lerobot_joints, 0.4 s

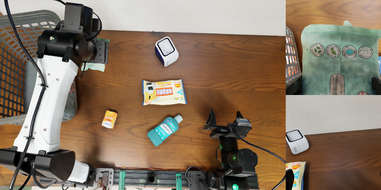R joints -5 1 0 -4 -1 3, 243 -265 188, 99 -6 -9, -6 -100 -3, 97. L joints -7 99 107 -69 -4 -4, 413 212 301, 51 3 -86, -3 -100 -5, 67. Camera 69 44 819, 35 0 -94, 3 -100 1
{"right_j1.pos": -5.2, "right_j2.pos": 1.3, "right_j3.pos": 0.2, "right_j4.pos": -4.3, "right_j5.pos": -1.2, "right_j6.pos": 2.6, "right_grip.pos": 100, "left_j1.pos": -7.1, "left_j2.pos": 98.9, "left_j3.pos": 107.5, "left_j4.pos": -68.6, "left_j5.pos": -4.4, "left_j6.pos": -4.0, "left_grip.pos": 69}

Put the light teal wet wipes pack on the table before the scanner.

{"right_j1.pos": -5.2, "right_j2.pos": 1.3, "right_j3.pos": 0.2, "right_j4.pos": -4.3, "right_j5.pos": -1.2, "right_j6.pos": 2.6, "right_grip.pos": 100, "left_j1.pos": -9.0, "left_j2.pos": 93.6, "left_j3.pos": 88.7, "left_j4.pos": -55.4, "left_j5.pos": -7.6, "left_j6.pos": -4.3, "left_grip.pos": 65}
